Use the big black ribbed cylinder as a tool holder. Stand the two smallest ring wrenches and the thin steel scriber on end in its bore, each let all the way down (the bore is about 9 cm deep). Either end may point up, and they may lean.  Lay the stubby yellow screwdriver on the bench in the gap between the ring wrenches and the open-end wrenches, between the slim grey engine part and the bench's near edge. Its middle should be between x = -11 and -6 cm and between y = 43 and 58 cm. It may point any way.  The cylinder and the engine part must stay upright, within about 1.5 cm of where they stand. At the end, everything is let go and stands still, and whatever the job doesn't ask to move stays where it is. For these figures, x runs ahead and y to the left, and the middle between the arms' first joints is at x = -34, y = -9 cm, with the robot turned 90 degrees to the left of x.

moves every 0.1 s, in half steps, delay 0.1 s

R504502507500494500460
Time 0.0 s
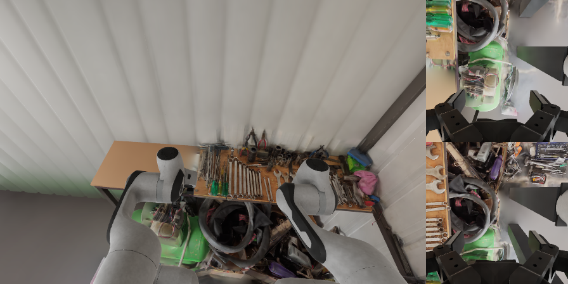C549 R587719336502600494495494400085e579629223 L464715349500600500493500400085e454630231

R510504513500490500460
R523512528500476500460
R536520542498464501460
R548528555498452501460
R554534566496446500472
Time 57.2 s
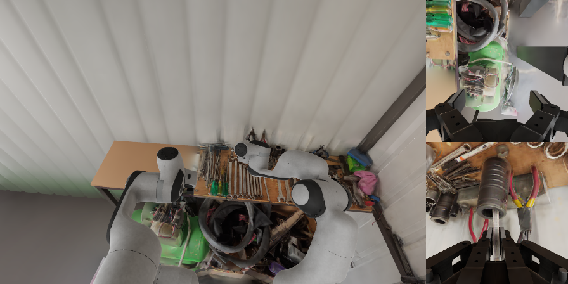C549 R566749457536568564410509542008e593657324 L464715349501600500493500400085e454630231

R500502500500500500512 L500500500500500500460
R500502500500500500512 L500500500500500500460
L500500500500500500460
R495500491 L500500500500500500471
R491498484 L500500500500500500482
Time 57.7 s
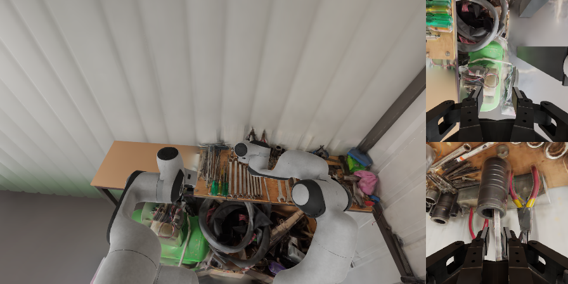C549 R566749457536568564410509542020e593657323 L464715349501600500493500400033e454630231

R482494464501502502500
R476488447503504505500
R483484438508512514500
R495482436510520522500
R512484440514528531500
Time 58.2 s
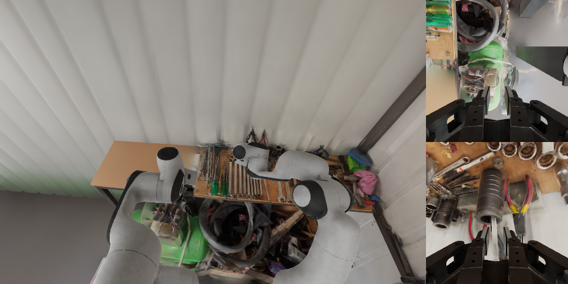C549 R562749451535569564410506544020e593654321 L464715349501600500493500400022e454630231

R522486446518532538500
R525490451518532543500 L505504509500494500500
R526492453519532545500 L511510519500490500500
R522492455518532543500 L525522543500476500500
R519492457518532543500 L538532566500466500500
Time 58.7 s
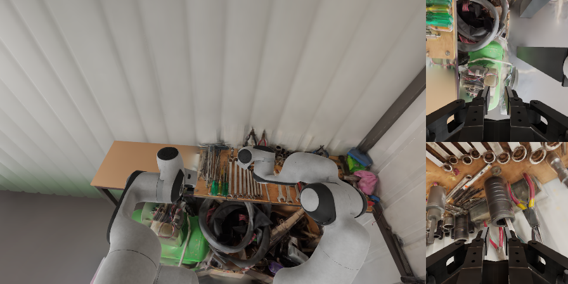C549 R567747443532571563422482560020e595647315 L464715349500600500496500400022e454630232

R511492466514524531500 L538532566500470500500
R508490470514522529500 L541536575497468499500
R508490470515522530500 L545536585496464498500
R506490474514520529500 L541532583498464497500
R509490472515520530500 L544536588498460497500
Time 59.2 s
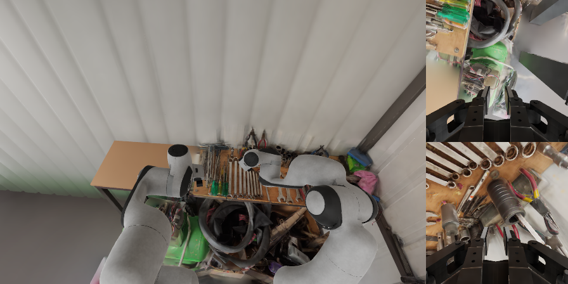C549 R570747437529572563440463571020e597643310 L470721358499600501515501401022e457626243

R513490470515522530500 L546538591498458497500
R512490472516520528500e496476472 L542536584498462497500
R510494469514520529500 L544538588498460497500
R510498464514522529500 L547540593500458496500
R511500466513520527500 L545536585500462496500
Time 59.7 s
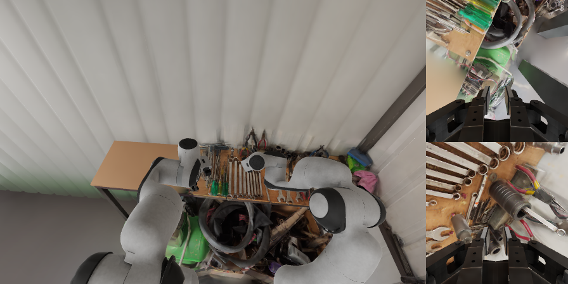C549 R572747432525574563459449576020e598640306 L477727371499600500538501407022e460622260

R514504464512522528500 L547538589500462496500
R515506461511524531500 L546540591501458497500
R512504465511522526500 L540536585501462497500
R511506463511522526500 L540538590499462498500
R510506462510522529500 L540540593500460500500
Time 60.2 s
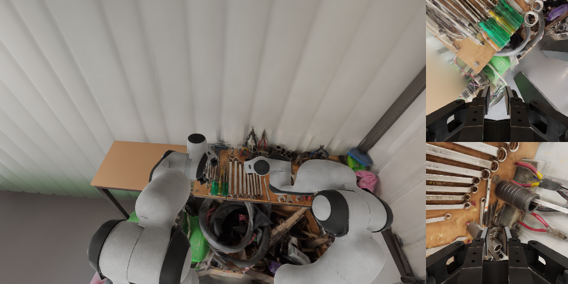C549 R575750425522575562482441578020e598638303 L485733383501600500559500420022e462622276

R510504464511520526500 L533538589501464502500
R511504463510522529500 L535542593501464502500
R512504461510524529500 L539544595500462500500
R510504464509522527500 L538542589500464500500
R509504463509520527500 L541546592498466497500
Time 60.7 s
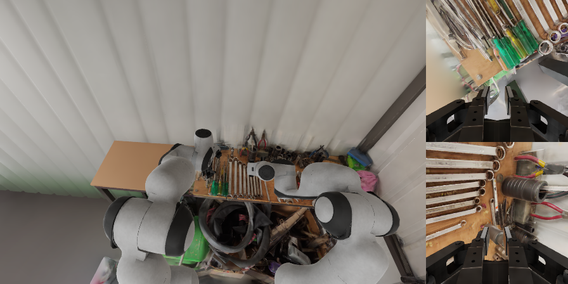C549 R577753418519577561506437577020e599636300 L492739395501600499577499436022e462626292

R507504464509520527500 L544552592499468494500
R507504464510522529500 L546554596498468492500
R507504464510522529500 L547558598497470488500
R506502462509522527500 L549560597495470484500
R506502462509520527500 L550562598493470481500
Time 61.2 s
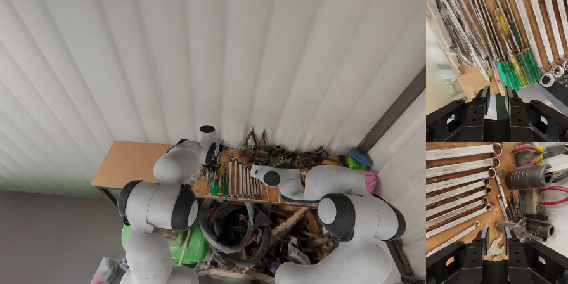C549 R579756412515577561528437572020e600635298 L499747408506600497588494452022e463632307

R503498473508514521500 L542550580495476484500
R503498473508514521500 L543550579496476481500
R505500472507516524500 L547550581496474481500
R504502467508520526500 L553552587495470480500
R503500473506514522500 L543544574497476483500
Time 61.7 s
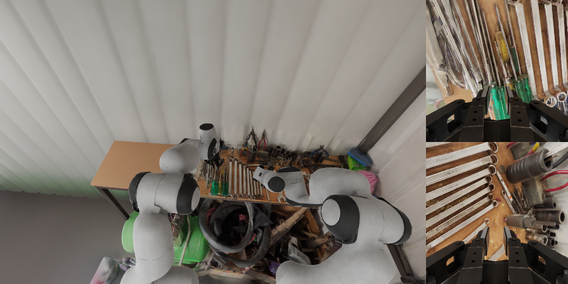C549 R581758407512578562546440566020e602635296 L506756420515599495593484466022e464641320

R504500470506516522500 L543550579496476481500
R504500470507518524500e500492484 L544552581496474481500
R505502465509520527500 L548556588495470480500
R507506457509524532500 L547566589496472481500
R510508450508530537500 L545574585496474481500
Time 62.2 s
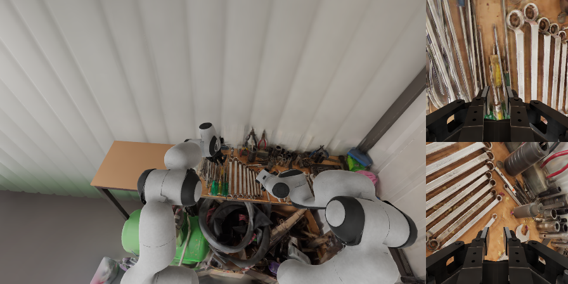C549 R582760401509577563562446557020e604634294 L513763431525597495594474480022e465652330

R513512446508532542500 L534576571497482488500
R516514447506534543500 L524572558499486491500
R513522455506534543500 L514556545500490493500
R510530464504536544500 L509538536501492495500
R504540479504536546500 L505520529502494496500
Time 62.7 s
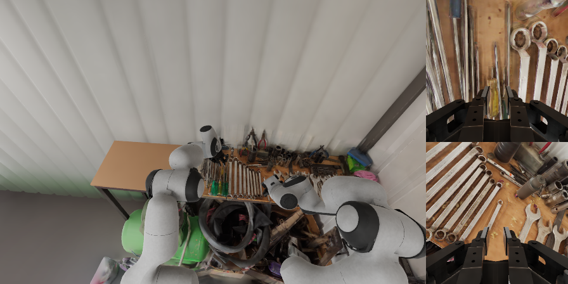C549 R586763391506577564584462538020e610634289 L517775438531595494594469487022e466664338

R499548491504536546500 L505510525502494496500
R496552498503536549500 L505504520503494498500
R494552501504534546500 L504504519503494498500
R491540505504524539500 L503506517502494496500
R491534508505518532500e596570498 L503506517501494497500
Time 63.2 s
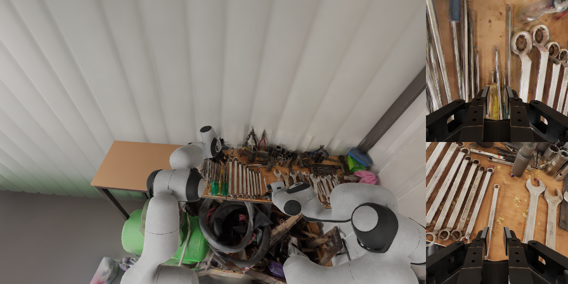C549 R589770387504578563597483516020e621639288 L518776439531595495594468488022e466666340

R490528510504516528500e585564495 L500508516
R490524510505514525500 L501508513
R490518510505510520500 L502506508
R488518511506506518500 L502504503
R489516513507504512500
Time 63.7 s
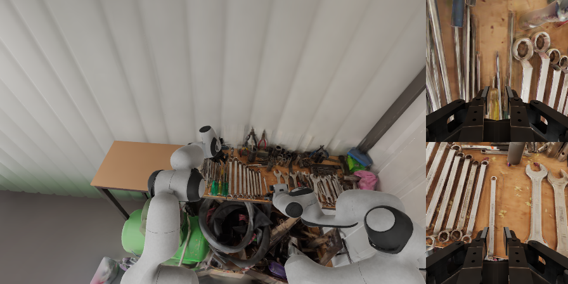C549 R589776386500578562600495506020e632646287 L518778441532594496594467490022e467668340

R491514512506504510500
R492514514508502509500e543542498 L499496498
R493512511507502508500e542542497 L498496497
R493510511505500509500 L498498497
R490508510505498509500 L498498497
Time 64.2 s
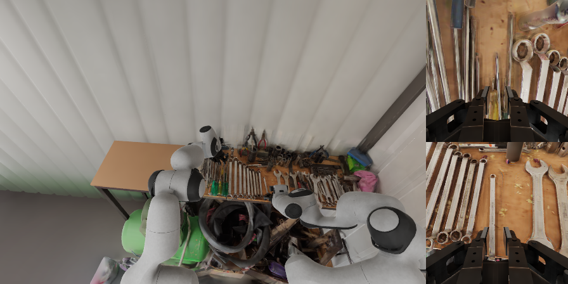C549 R589778386500578563600497503020e635650287 L518778442533594496594467490022e467668341

R491504512506498506500 L498498497
R493502511506498506500 L500498496
R494500513506498503500 L500498496
R493502511505498504500 L500498496
R496502509 L500498496
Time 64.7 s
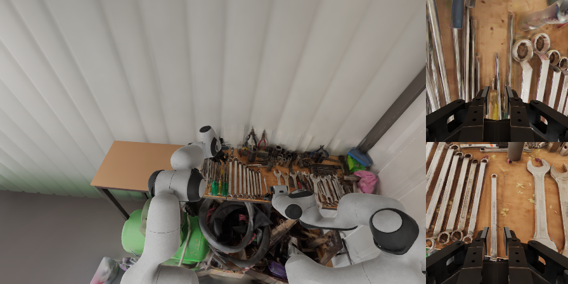C549 R588778386499577563600498504020e637652287 L518778442533594496594467490022e467668341

R498502508 L500498496
R501500509 L500498496
R501498506 L500498496
R502498503 L500498496
L498498497
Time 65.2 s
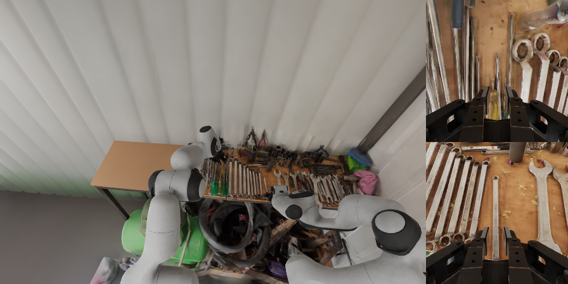C549 R588779387497576564600500504020e640654287 L518778442533594496594467490022e467668341

L498498497
L498498497
L498498497
L498498497
L498498497
L498498497
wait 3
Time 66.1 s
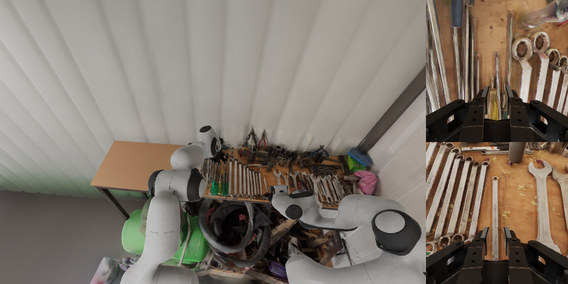C549 R588778388497576565600500504020e640654287 L518777441532594496594467490022e467668340

hold
hold
hold
hold
hold
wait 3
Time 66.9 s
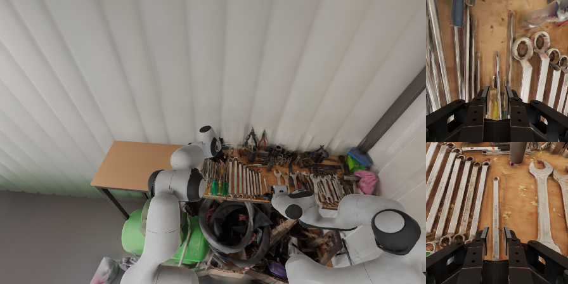C549 R588778388497576565600500504020e639654287 L518777441532595496594467490022e467667340

hold
hold
hold
hold
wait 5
R499502498
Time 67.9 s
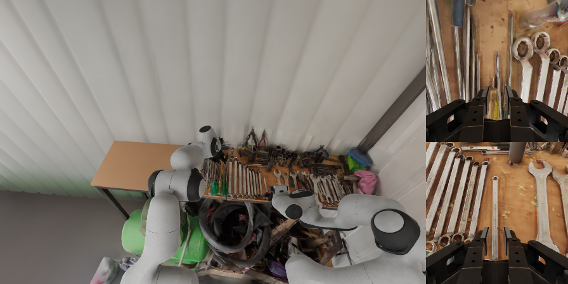C549 R588778387498576564600500504020e639654287 L518777441532595496594467490022e467667340

R500506496
R500510493
R499512491e523522491
R498514489e526526489
R498516492
R498518492
